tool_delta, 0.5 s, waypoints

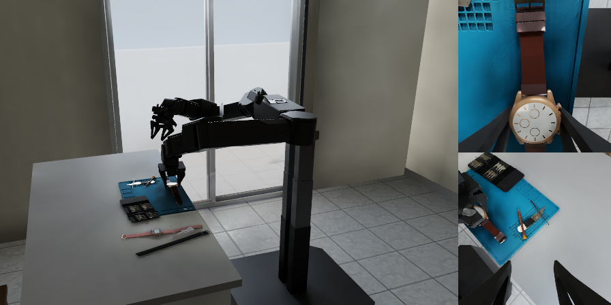R -315 634 1936, -31 71 -63, -90 0 44, 49. L -234 777 1739, -4 99 10, 95 0 32, 50. Base. Camera 805, 0 34 94, 100 0 0

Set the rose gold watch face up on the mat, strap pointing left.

R499500500499501501501 L503499512500488499494 B500500500
